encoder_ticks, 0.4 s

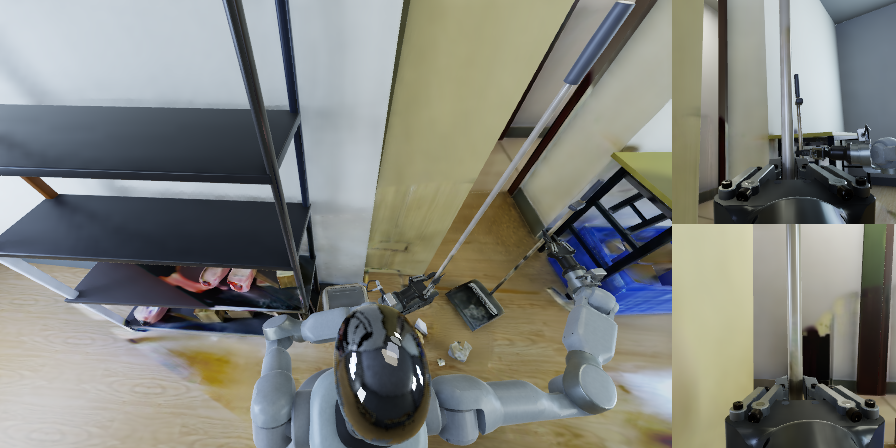R joints -28 6 -1 41 86 6 -46, 570 -811 674, 100 2 3, 1 -100 2, 14. L joints 12 -79 42 -113 -46 12 -22, 385 -318 696, 43 -88 20, -90 -44 -2, 12. Camera -49 64 1491, 65 -2 -76, -3 -100 -1
1726,2121,2038,2517,3024,2119,1525,14,2184,1152,2521,760,1526,2184,1794,12

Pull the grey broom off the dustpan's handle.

1736,2127,2041,2507,3015,2118,1521,0,2184,1152,2521,760,1526,2184,1794,0
